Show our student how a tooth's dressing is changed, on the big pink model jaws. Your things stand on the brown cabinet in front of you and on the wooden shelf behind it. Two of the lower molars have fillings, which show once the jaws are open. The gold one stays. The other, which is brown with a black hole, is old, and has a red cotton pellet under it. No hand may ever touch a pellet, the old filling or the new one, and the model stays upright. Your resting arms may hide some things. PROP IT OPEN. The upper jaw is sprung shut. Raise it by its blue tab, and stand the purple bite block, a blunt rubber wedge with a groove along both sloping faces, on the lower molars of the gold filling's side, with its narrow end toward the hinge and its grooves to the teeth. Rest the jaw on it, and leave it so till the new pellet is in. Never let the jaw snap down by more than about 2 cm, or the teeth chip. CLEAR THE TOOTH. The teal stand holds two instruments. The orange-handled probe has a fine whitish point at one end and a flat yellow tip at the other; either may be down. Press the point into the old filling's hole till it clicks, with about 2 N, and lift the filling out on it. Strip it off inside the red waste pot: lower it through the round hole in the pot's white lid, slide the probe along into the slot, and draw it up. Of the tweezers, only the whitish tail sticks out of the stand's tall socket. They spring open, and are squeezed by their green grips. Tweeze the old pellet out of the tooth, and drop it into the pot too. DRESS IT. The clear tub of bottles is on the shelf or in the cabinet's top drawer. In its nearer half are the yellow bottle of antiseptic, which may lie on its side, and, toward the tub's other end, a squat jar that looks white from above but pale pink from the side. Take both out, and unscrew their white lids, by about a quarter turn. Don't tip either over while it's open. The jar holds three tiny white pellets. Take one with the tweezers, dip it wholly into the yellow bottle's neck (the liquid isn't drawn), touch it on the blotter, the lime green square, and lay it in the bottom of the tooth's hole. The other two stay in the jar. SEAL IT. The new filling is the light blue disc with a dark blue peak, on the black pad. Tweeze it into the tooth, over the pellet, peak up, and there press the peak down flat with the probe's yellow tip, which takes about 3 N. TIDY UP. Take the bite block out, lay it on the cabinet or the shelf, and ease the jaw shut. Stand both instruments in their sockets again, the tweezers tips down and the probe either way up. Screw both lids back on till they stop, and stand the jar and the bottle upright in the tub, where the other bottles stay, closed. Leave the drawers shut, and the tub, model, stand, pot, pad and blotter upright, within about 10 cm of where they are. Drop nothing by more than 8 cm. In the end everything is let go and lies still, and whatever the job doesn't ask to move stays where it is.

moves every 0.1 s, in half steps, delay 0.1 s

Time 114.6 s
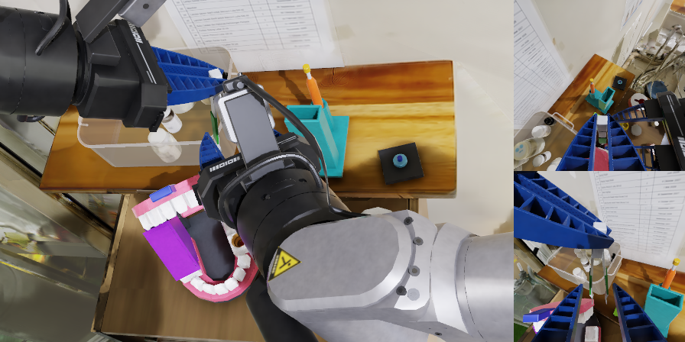C558 R450637338453538580588522541038e541578266 L455620343565571528545494411013e359579285

R493506514
R493506512
R491504512
R491504512
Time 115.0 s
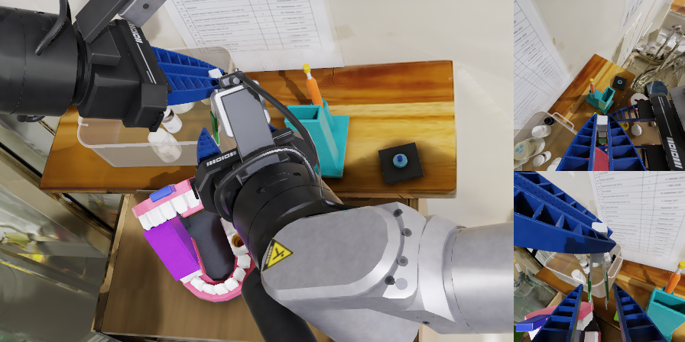C558 R449638341454538580589522541038e540579267 L455620343565571528545494411013e359579285

R495504510
R496502504
hold
Re504508500
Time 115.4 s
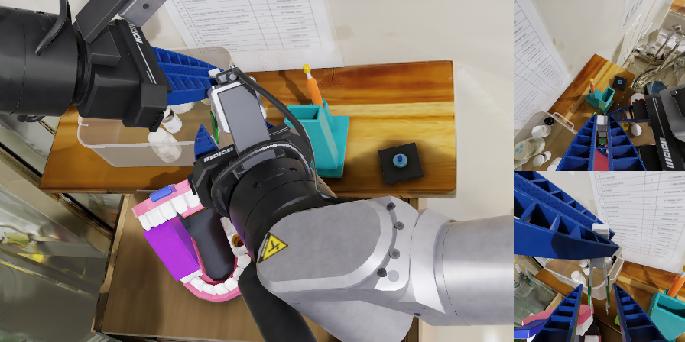C558 R448638342453538580588522541038e539580268 L455620343565571528545494411013e359579285

Re504508500
hold
hold
R500500502502500500476
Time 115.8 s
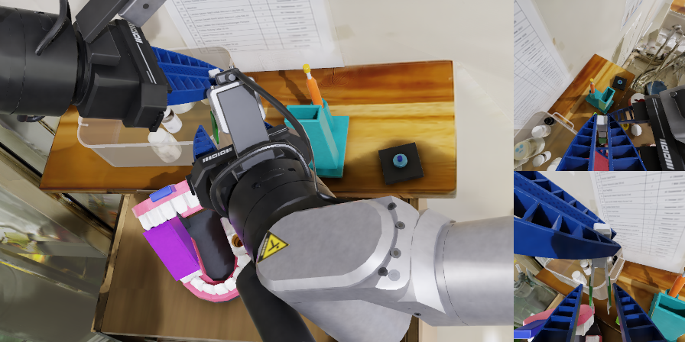C558 R448638342453538580588522541038e539580268 L455620343565571528545494411013e359579285

R500500502502500500476
R500502500500500500487
hold
hold
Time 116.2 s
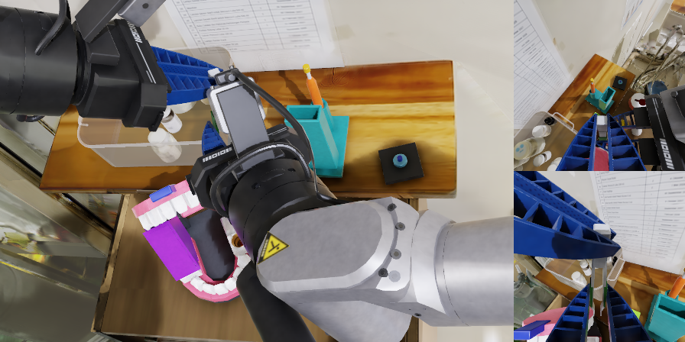C558 R448638342453537580588522541018e539581268 L454620343565571528545494411013e359579285

hold
R502500500500500500507
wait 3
L500500500500500500518
L500500500500500500518
L500500500500500500514
hold
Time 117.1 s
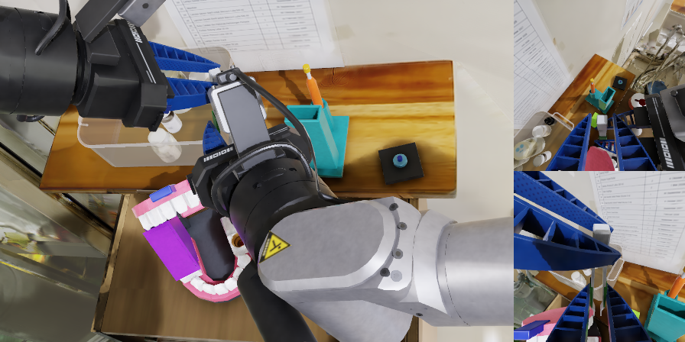C558 R448638342453537580588522541018e539581268 L455620343565571528545494411029e359579285

hold
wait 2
L488486495
L473472489
L469460488
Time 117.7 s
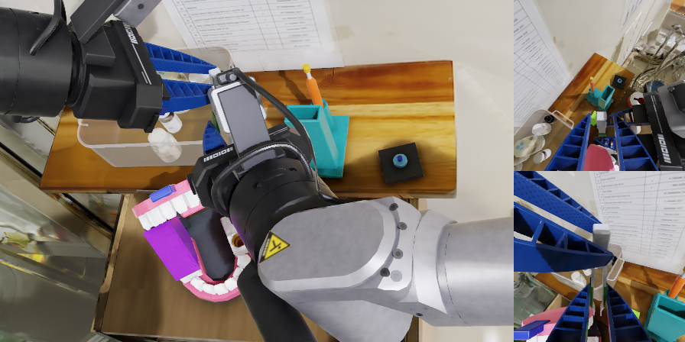C558 R448638342453537580588522541018e539581268 L453618343565571527545493411030e358578284

L469462488
L484476493
L494492500
L500500500
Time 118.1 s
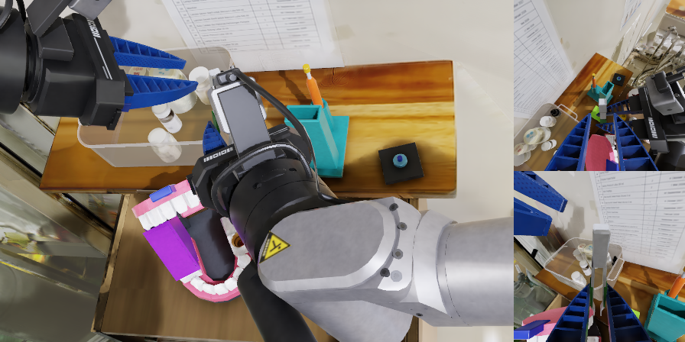C558 R448638342453538580588522541018e540581268 L448612341565571528545494411030e355577281

hold
R507506480506484496500 L477510511488496509500
R514514459510470492500 L453522522479494517500
R522530455510470492500 L461544518479492519500
R516532457510470494500 L478562505479492519500
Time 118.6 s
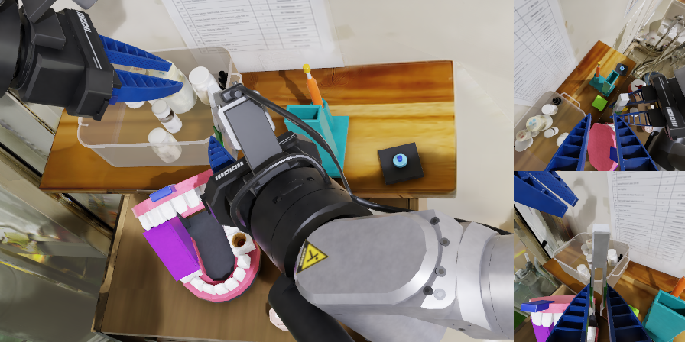C558 R449639337443535575582516555018e545582264 L442616343558578522548489413030e358577283

R513528473504482496500 L490548498485496513500
R505530478504482496500 L494546496487496513500
R495538470510474494500 L494564492481492517500
R503536480506482496500 L496554494485494513500
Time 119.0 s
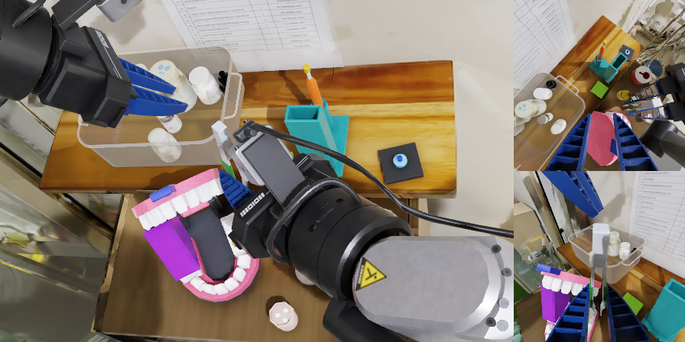C558 R449645330431533565571508570018e552588259 L440626343549586514553484417030e364578287

R497540480506482496500 L500548492485496513500
R489540479510478496500 L503552488483494515500
R491542480506482496500 L505548486485496515500
R484528491504486498500 L503532490489496511500
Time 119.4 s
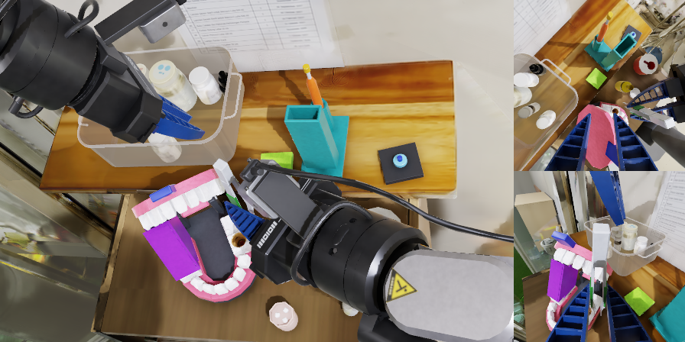C558 R448653325423533555559501581018e555596257 L440637340540592505558479421030e370579290

R476516495502490498500 L505524490492496508500e524488503
R476510497502492498500 L505518490494498506500e522484501
R480508499504492498500 L504514494494500506500
R484508499504494498500 L504512496496500504500
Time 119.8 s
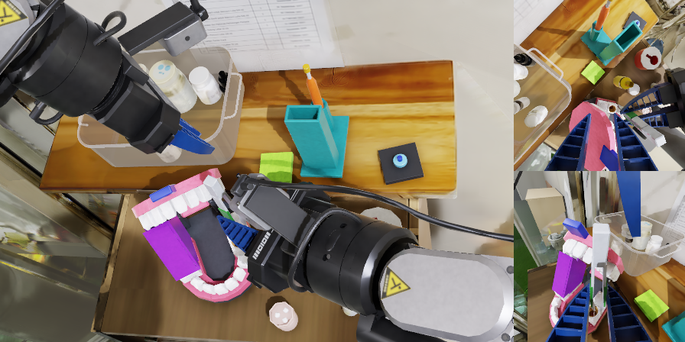C558 R444657323420533550553498585018e553601259 L442641338534594500561478424030e374578291

R486508499 L504510496496498504500
R486508499500496500500 L504510496496498504500
R486506501502494500500 L504510494496498504500
R488504501502494500500 L502510494496498504500e516488499
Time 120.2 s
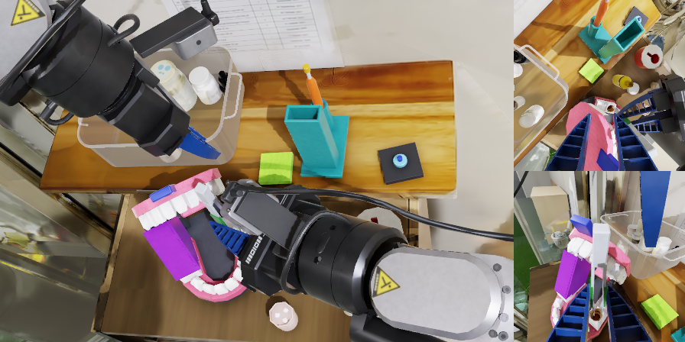C558 R441659323419533548549496587018e552602261 L443643337532595498562477425030e377579292

R492504500 L502506496e514488497
hold
hold
hold
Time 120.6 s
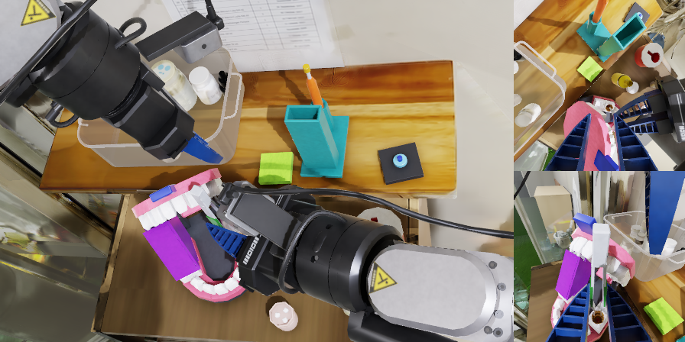C558 R440659323418533546548496588018e551604261 L443644336531595497563477426030e379577292

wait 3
R500504500
R500510500
R500514500
R500514500500502498500
R500512500e496500504
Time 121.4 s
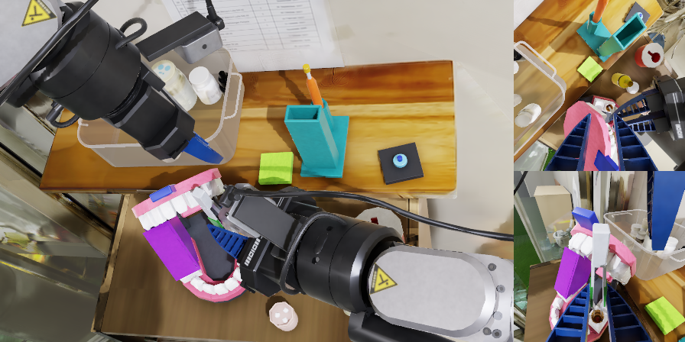C558 R440661323418533547548496588018e551605261 L443644336531595497563477426030e379577292

R498512496
R498508498
R500504500
hold
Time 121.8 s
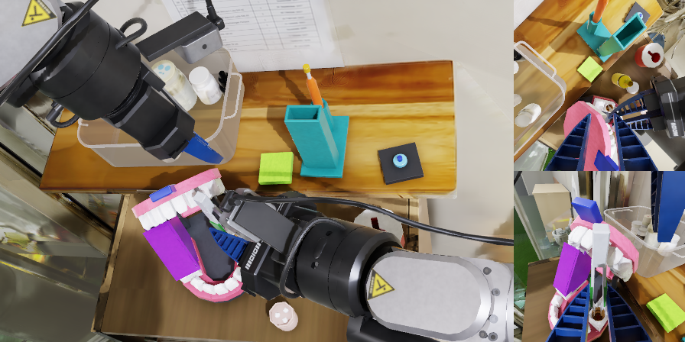C558 R440663323418534547548495588018e550606262 L443644336531595497563477426030e379577292

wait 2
R500506500
R500510500
R500512502
R500512500
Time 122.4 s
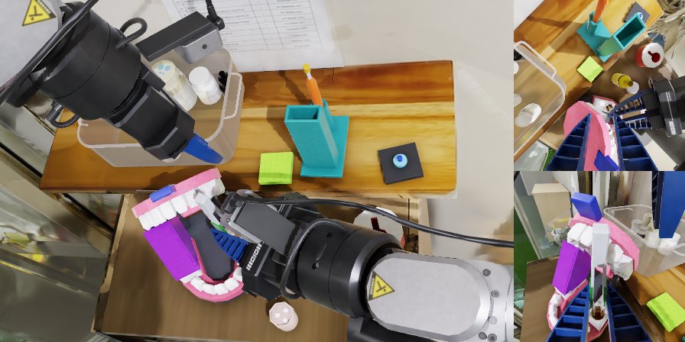C558 R440664323418534547548495587018e550607262 L443644336531595497563477426030e379577292

R500508500
hold
hold
hold
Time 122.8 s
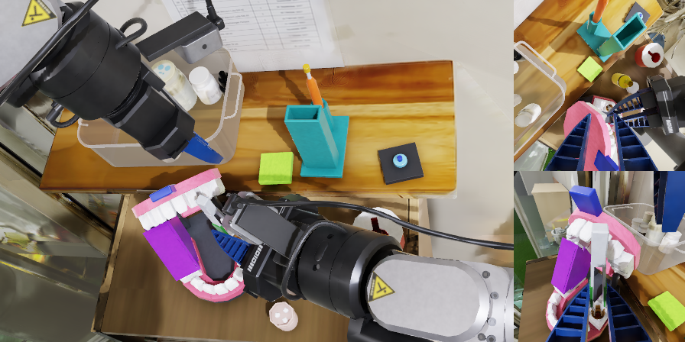C558 R439665323418533547548495587018e550608262 L443644336531595497563477426030e379577292

R500500500498500500490
hold
R500500500500500500494
R502500500500500500494
R502500500500500500494
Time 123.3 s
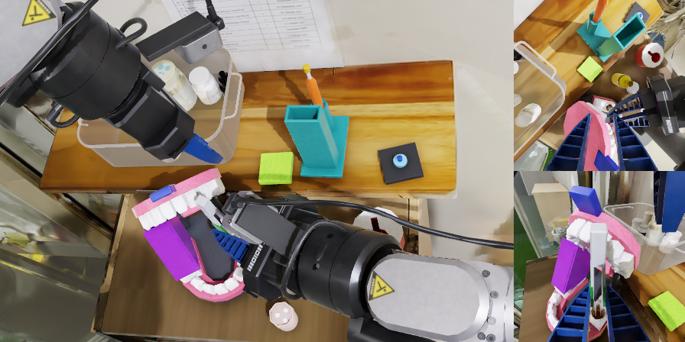C558 R439665323418534547548496588016e550608262 L443644336531595497563477426030e379577292

R500490500
R500482500
R500474500
R500474500
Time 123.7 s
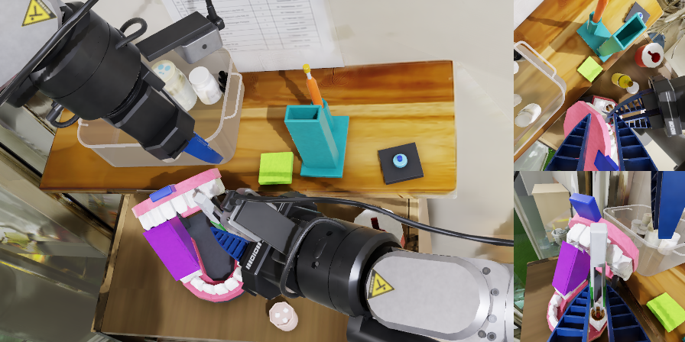C558 R440663323418534547548496587016e550606262 L443644336531595497563477426030e379577292

R500474500
R498476498
R500486498
R500494498
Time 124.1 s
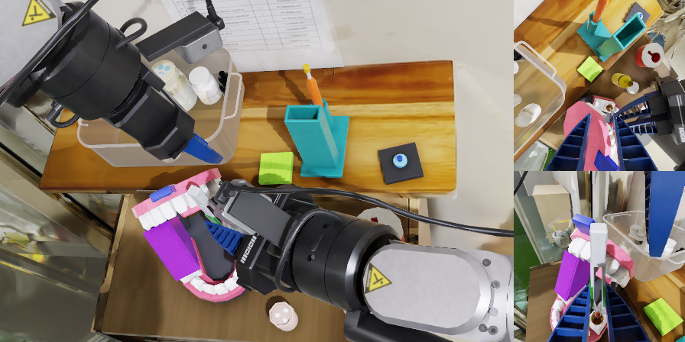C558 R439659323418534547548496587016e551602262 L443644336531595497563477426030e379577292

hold
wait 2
R525498483500492500490
R553496469500484500490
R559498477498486502504
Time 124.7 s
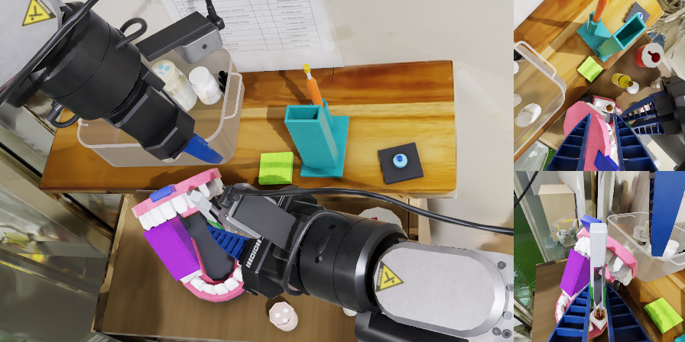C558 R442658320416534542543495590016e553603259 L443644336531595497563477426030e379577292

R561498485498486502500
R569498487500482500490
R566500493500486500490
R566500499500486500504
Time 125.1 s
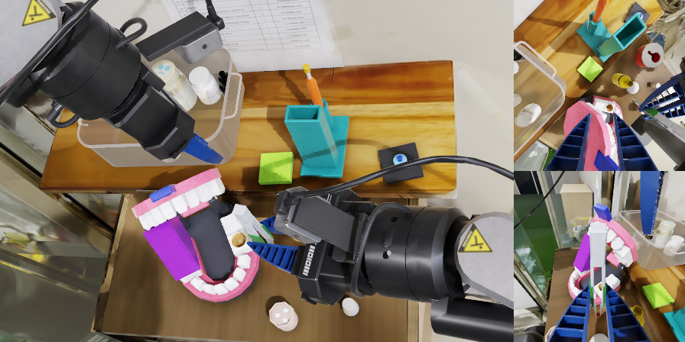C558 R454658315411534530530496595016e560610248 L443644336531595497563477426030e379577292

R570500499500480500500
R566498505500484500490e502520490
R563496509500484502490e494522502
R559494509500484502504
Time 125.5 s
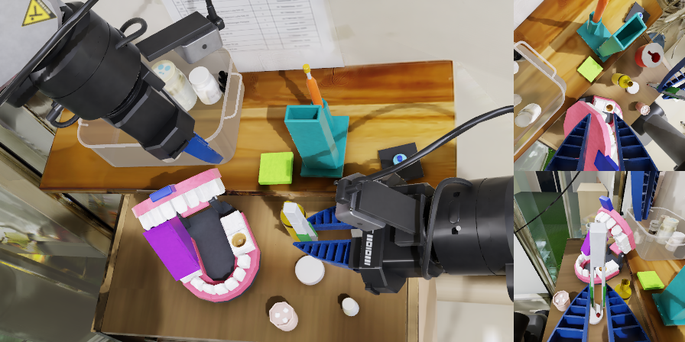C558 R467657313407534516516496599016e561612245 L443644336531595497563477426030e379577292

R555496515500488500500
R537494512500490500490
R527500515500492500490
R523502515502492500504
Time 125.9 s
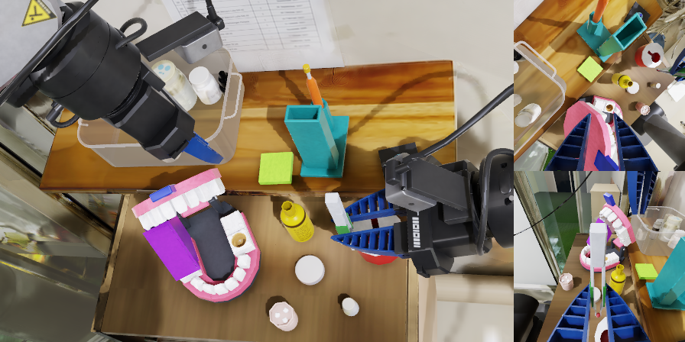C558 R477657315406534507506497600016e559614248 L443644336531595497563477426030e379577292

R519506513502494500500
R514506509500494500490
R512506507
R512504509500496500504
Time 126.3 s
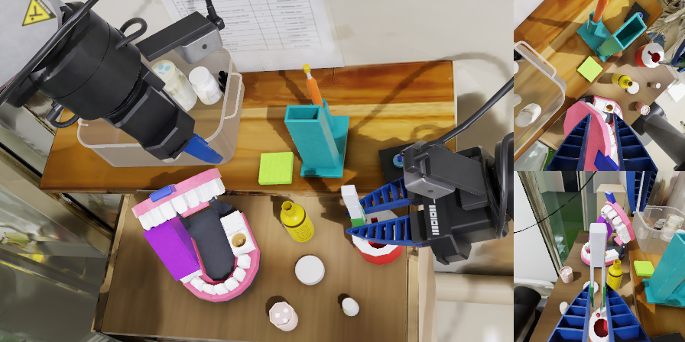C558 R481658316406534502501496600016e556615252 L443644336531595497563477426030e379577292

R512506507
R512504507500496500490
R508504504
R502502504500498500504
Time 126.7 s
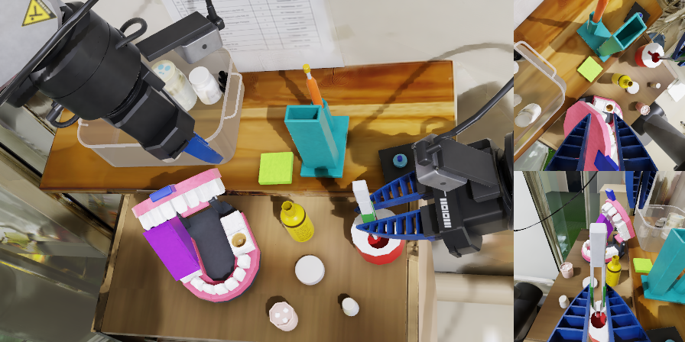C558 R483659318406534500498496600016e554616255 L443644336531595497563477426030e379577292

hold
R500500502502500500490
hold
R500500500500500500504
